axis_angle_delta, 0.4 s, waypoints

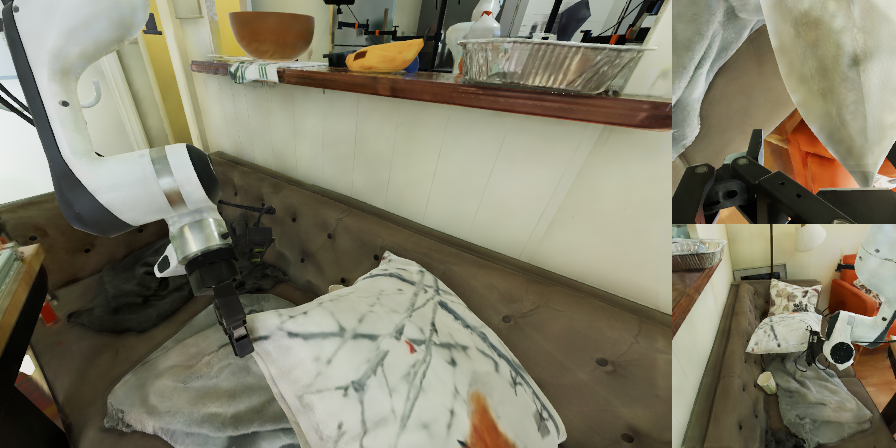R 392 -180 255, 4 -80 -60, 4 -59 80, 87. Camera 378 -449 660, 45 70 -55, 85 -52 3

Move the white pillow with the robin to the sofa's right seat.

position: -0.3 5.4 4.1; rotation: 0.45 -0.32 -0.83 0.1; gripper: 8.8
